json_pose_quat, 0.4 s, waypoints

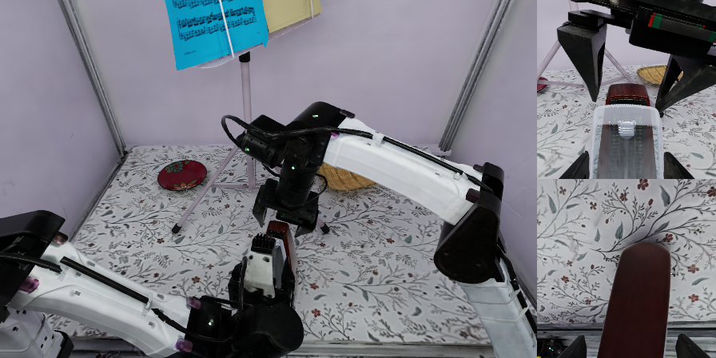R 233 4 182, 9 19 -98, -20 -96 -20, 65. L 163 21 169, 97 -19 -12, -19 -98 2, 55. Camera -177 10 653, 76 3 -65, 3 -100 -1
{"right": {"position": [0.233, 0.004, 0.182], "rotation": [0.099, -0.989, 0.104, -0.034], "gripper": 0.065}, "left": {"position": [0.163, 0.021, 0.169], "rotation": [0.071, 0.745, -0.066, 0.659], "gripper": 0.055}}

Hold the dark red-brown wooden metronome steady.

{"right": {"position": [0.233, 0.003, 0.176], "rotation": [0.089, -0.990, 0.104, -0.027], "gripper": 0.051}, "left": {"position": [0.163, 0.021, 0.168], "gripper": 0.052}}
